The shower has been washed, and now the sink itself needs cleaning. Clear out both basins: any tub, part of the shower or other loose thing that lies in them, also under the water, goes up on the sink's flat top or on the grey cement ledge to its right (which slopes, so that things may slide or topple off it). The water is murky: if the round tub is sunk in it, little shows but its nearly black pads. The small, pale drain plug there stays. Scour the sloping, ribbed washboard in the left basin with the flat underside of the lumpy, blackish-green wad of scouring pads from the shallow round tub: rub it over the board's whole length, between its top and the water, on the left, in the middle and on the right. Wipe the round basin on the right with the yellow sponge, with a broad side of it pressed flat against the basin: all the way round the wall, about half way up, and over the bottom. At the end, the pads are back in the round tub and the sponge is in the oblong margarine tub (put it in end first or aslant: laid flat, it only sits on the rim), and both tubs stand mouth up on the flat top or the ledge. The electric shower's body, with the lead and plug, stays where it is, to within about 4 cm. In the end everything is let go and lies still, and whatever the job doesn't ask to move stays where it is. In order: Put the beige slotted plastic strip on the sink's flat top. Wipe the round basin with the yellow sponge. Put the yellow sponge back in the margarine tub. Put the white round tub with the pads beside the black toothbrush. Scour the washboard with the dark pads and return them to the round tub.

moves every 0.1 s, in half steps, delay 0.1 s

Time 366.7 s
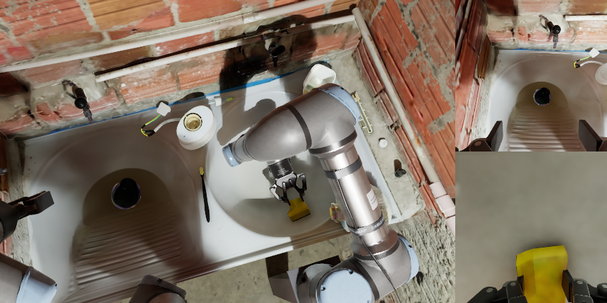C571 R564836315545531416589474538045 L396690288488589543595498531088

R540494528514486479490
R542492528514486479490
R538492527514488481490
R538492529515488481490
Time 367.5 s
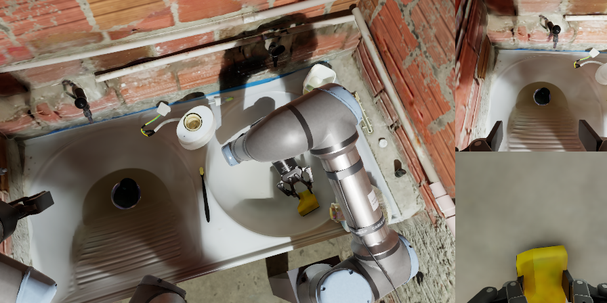C571 R572834322558532425579456542045 L396690288488589543595498531088

R532492536519486484490
R532492536519486484490
R531492538521488485490
R531492539521488485490
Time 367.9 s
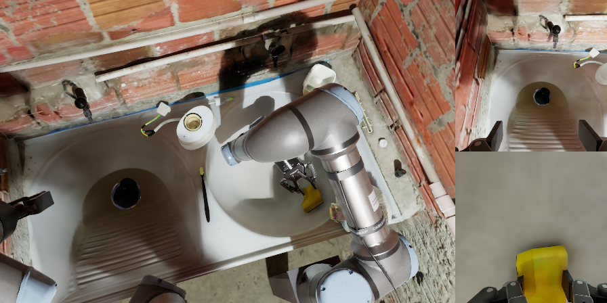C571 R576833327565534432573447543045 L396690288488589543595498531088

R529492539521488485490
R528494541521488485490
R526494542520486487490
R525494544522486487490
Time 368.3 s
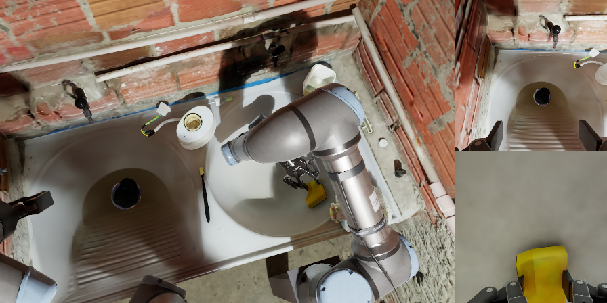C571 R579832331570535438568440542045 L396690288488589543595498531088

R523494546522486487490
R523494546522488489490
R520494547524488490490
R518494546524488490490
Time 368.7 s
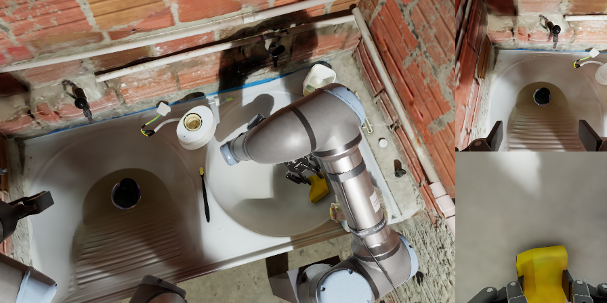C571 R582831337576537446562432539045 L396690288488589543595498531088

R516494548523486492490
R516494548525486492490
R514496547523488492490
R512496549524488494490
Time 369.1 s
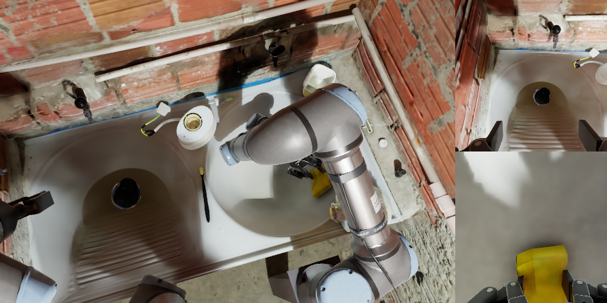C571 R584830343580540454557426536045 L396690288488589543595498531088

R510496548524488494490
R509496550526486497490
R507496550526486497490
R506498547524486496490
